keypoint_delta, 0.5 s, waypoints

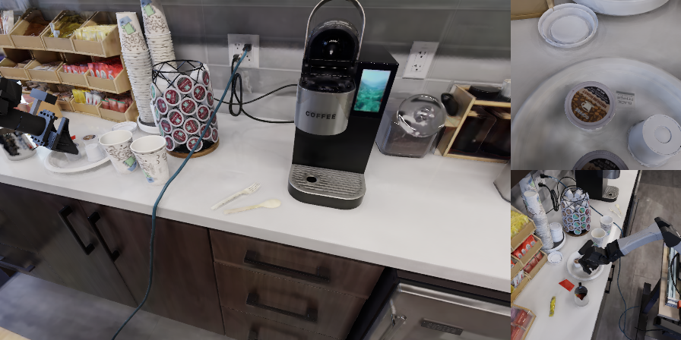R -598 412 682, 41 67 62, 85 -2 -53, 70. Camera 453, 0 59 81, 100 0 0

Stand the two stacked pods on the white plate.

R500446504504497499496499505
